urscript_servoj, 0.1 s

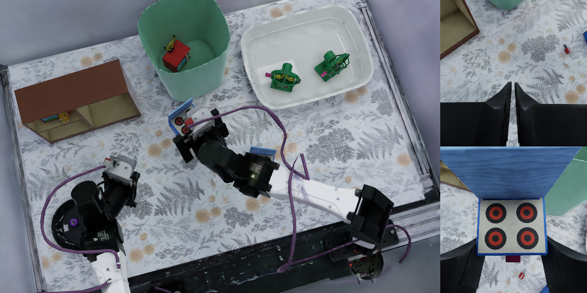R joints 53 104 87 -8 28 13, 380 72 248, 86 34 -37, 37 -93 0, 72. L joints 5 66 47 -20 38 22, 318 237 186, 67 -56 -48, -62 -78 5, 4. Camera 57 88 1387, 22 -6 -97, -27 -96 0
servoj([0.9196, 1.8095, 1.5268, -0.1461, 0.4909, 0.2323]) # right
rq_move(56) # right
servoj([0.0870, 1.1447, 0.8164, -0.3430, 0.6713, 0.3877]) # left
rq_move(245) # left

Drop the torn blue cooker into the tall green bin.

servoj([0.8917, 1.7620, 1.6070, -0.2050, 0.4626, 0.1868]) # right
rq_move(168) # right
servoj([0.0308, 1.1291, 0.7720, -0.2768, 0.6090, 0.3305]) # left
rq_move(152) # left
